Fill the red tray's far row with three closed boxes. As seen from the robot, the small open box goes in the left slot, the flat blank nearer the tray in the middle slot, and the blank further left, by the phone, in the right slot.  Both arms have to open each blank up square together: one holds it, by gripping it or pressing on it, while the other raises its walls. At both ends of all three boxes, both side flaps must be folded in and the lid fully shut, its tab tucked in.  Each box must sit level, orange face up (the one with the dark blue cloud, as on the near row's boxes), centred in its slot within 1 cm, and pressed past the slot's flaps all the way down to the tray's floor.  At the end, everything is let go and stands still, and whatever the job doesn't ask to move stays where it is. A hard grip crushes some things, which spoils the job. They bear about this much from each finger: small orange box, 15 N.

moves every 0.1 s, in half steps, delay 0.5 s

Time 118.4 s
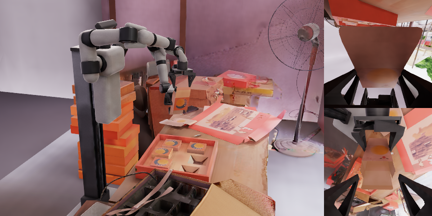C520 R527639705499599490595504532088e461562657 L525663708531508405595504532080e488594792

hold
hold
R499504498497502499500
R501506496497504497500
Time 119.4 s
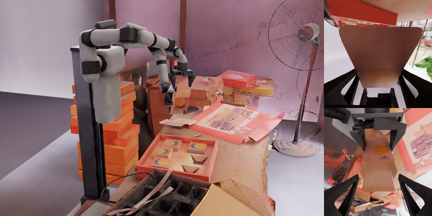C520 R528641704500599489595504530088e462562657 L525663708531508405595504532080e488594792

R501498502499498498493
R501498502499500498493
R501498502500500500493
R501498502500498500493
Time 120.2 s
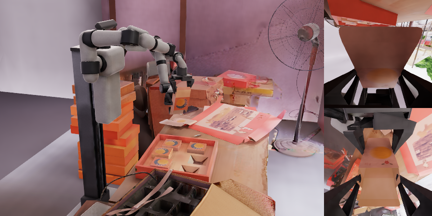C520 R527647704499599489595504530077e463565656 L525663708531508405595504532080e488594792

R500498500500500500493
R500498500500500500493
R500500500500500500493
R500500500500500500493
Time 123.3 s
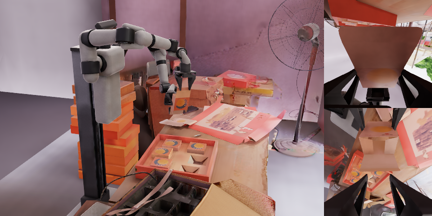C520 R531640693500599488596504529048e458562652 L525664708532509406595504532080e488594792

R495506510
R495506508
R495488517
R492470526
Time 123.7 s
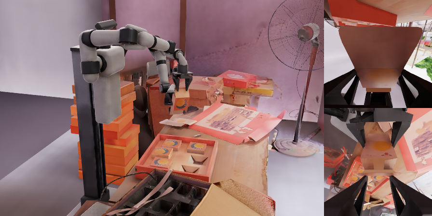C520 R528643702500599488595504530048e461563655 L525664708532509406595504532080e488594792

R488464543
R484468557
R482500549
R483522540
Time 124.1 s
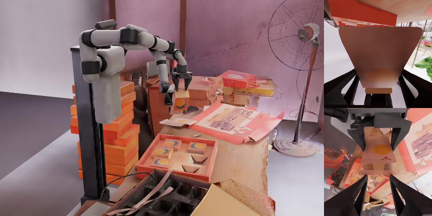C520 R527644704500599488595504530048e462563657 L525664708532508406595504532080e488594792

R490538520
R494548506
R499538485
R505518479
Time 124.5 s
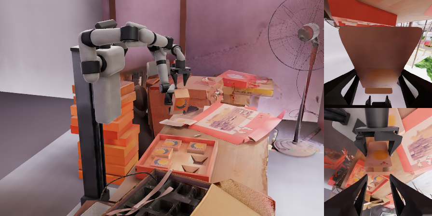C520 R526639710500599488595503530048e462561660 L525664708532508406595504532080e488594792

R511508477
R513508470
R509510473
R510510475
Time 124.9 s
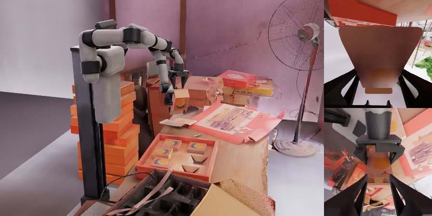C520 R523645715499599488595504531048e465564662 L525664708532508406595504532080e488594792

R508510482
R505508485
R503500503
R498494518e506506504
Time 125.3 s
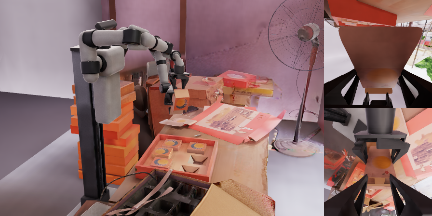C520 R524647712499599489595505531048e465565660 L525664708532508406595504532080e488594792

R500470517e499494503
R497450516
R507440485
R516436460
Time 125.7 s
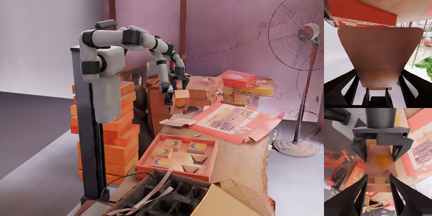C520 R524648710499599489595505531048e464565659 L525664708532508406595504532080e488594792

R523462439
R524484436
R518514449
R509538465
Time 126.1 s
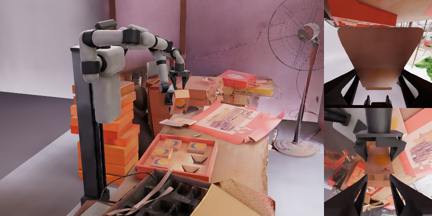C520 R524644712499599488595504530048e464564660 L525664708532508406595504532080e488594792

R498550488
R498544505
R500526511
R496524512
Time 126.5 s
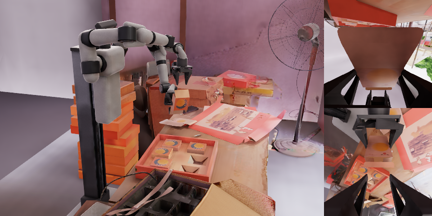C520 R528635703500599489595503532048e460561655 L525664708532508406595504532080e488594792

R498524511
R495526510
R497522510
R498520505
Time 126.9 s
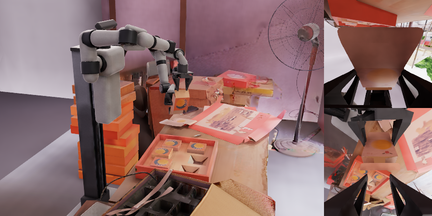C520 R528643701499599489595504530048e461564654 L525664708532508406595504532080e488594792

R498518505
R499516503
R499514503
R499514503
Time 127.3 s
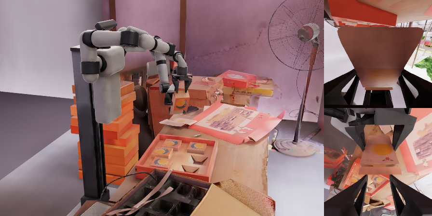C520 R527646703499599489595504530048e463566655 L525664708532508406595504532080e488594792

R499516503
R499512503
R500510500
R498510501
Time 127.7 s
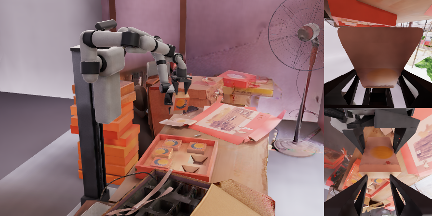C520 R527649704499599489595504530048e464567655 L525664708532508406595504532080e488594792

R498510501
R498510501
R498510501
R498508501
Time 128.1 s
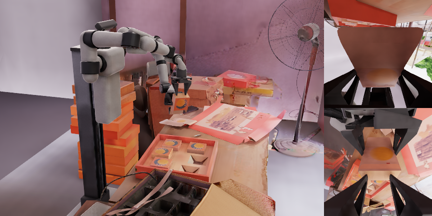C520 R527650704499599489595504530048e464568655 L525664708532509406595504532080e488594792

R498506501
R498506501
R500504500
R500504500
R498504501
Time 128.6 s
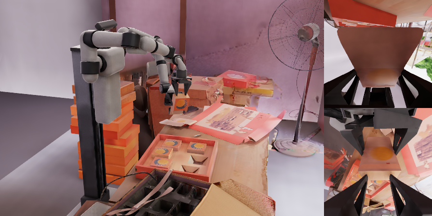C520 R527650704500599489595504530048e464568655 L525664708532509406595504532080e488594792

R498504501 L499496498
R498504501
R498504501
R500504500
R500504500
R498504501
R501480496501500502509
R504454492501500502509
R506456487516502503512
R507470483532506506507 L504512505
R508484474537508508509 L498520507506498504500
R508492474537508508506 L498516507
R510490480539506507509 L499510504
R511488477538508505506 L499506504
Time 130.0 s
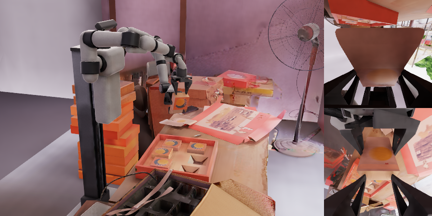C520 R527648704499600490595504532057e463567654 L525662707531506405595505532080e488594792

R511492473538510505509 L499506503
R513494472539508507506 L499504503
R511496473537508508509 L501504502
R508498474537508508506
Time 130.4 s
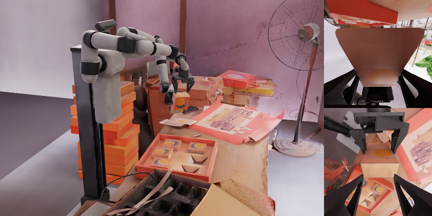C520 R527646701493599515595503530068e460572643 L525662707531507405595504532080e488593792

R508500474537508508509
R509500471537508508506
R505502473537506508500
R504504475537506508500
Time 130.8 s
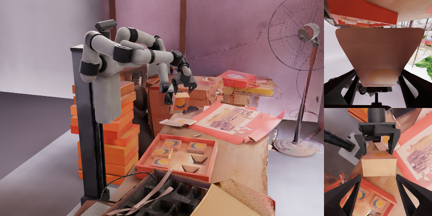C520 R528646698488590541596500527079e456580634 L525662707531507405595504532080e488593792

R502506476538506510500
R502508476538506510500
R503508480537506508500
R502510482535506509500
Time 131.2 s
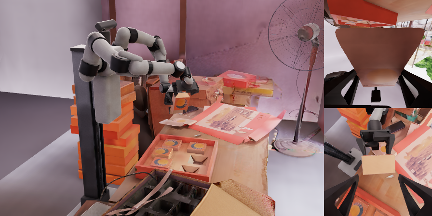C520 R529647696486575564597498523088e454589628 L525663707532508405595505532080e488593792

R500508489532504507500
R501504496529504504500
R503498501525502504500
R503494501513500502500
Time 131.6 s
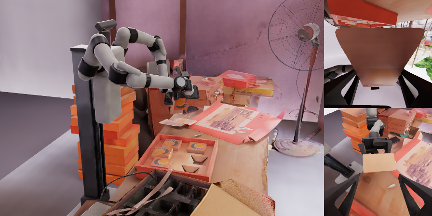C520 R529650694484554583598499520088e452600626 L525663707532508405595505532080e488594792

R504492501
R505488502
R505490502
R504490501
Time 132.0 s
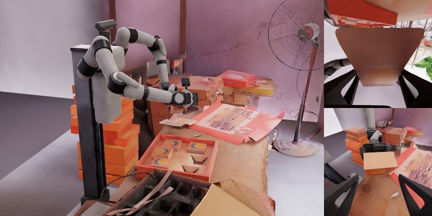C520 R528653693485533593599501516088e451610625 L525663707532508405595505532080e488594792

R506488498
R505488496
R505490496
R505490496
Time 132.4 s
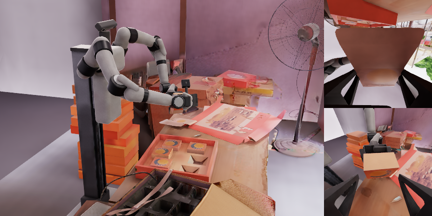C520 R527654695484530594599501516088e451612626 L525663707532508405595505532080e488594792

R505490496
R503492497
R503494497
R503494497
R503494497
R501496497
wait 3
R502496493
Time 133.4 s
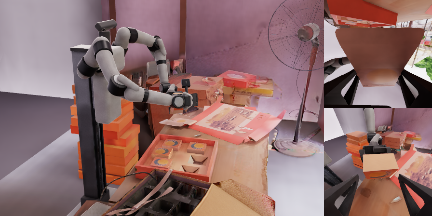C520 R528653695484529594599501516088e451612626 L525663707532508405595505532080e488594792

R503494484
R503492478484500497500
R506492475468498494500
R505484483461496493500
R503482497463498492500
R500486500461498493500
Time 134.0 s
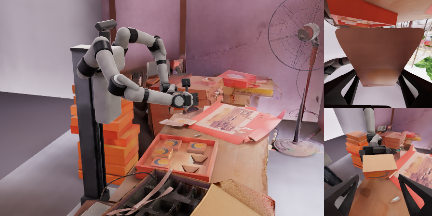C520 R528652695484529594599500516088e452611626 L525663707532508405595505532080e488594792

R501486502462498495500
R502484506464498494500
R500486511463496492500
R498488518463496492500
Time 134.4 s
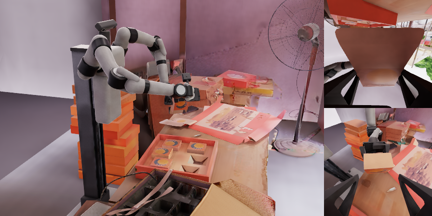C520 R529648691484547587598498519088e452603625 L525663707532508405595505532080e488594792

R499486520463496492500
R499488520463496492495
R499488520463496492495
R497490520461496493493
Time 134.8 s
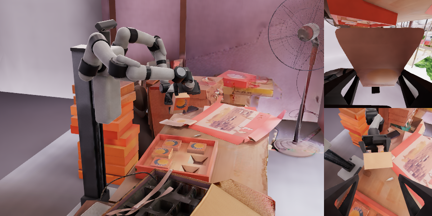C520 R530644692486569571598499521088e452591627 L525663707532508405595505532080e488594792

R497490522461496493494
R494492524463494492493
R493494522464494494493
R494500513478496497495
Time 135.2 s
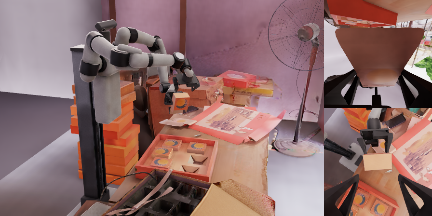C520 R530641695488584553597499523087e454582631 L525663707532508405595505532080e488594792

R493500511480496497493
R494504506476500498494
R492502513476498498500
R493500511485496499500
